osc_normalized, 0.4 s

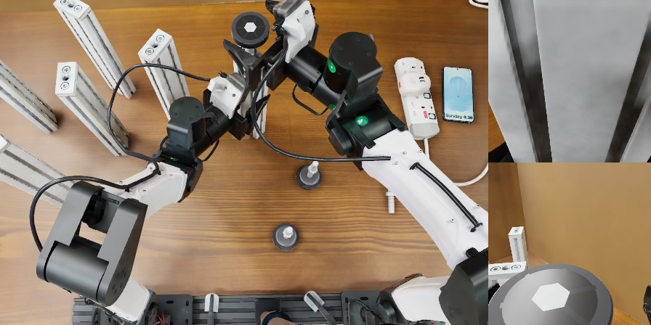R 427 22 369, 68 73 -2, 73 -68 0, 94. L 419 17 179, 71 -68 -19, -69 -72 1, 61. Camera 28 32 911, 31 1 -95, -2 -100 -2

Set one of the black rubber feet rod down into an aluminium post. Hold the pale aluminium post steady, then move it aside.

[0.017, -0.041, 0.007, 0.012, 0.012, 0.816, -0.98, 0.000, 0.000, 0.000, 0.000, 0.000, 0.000, 0.07]
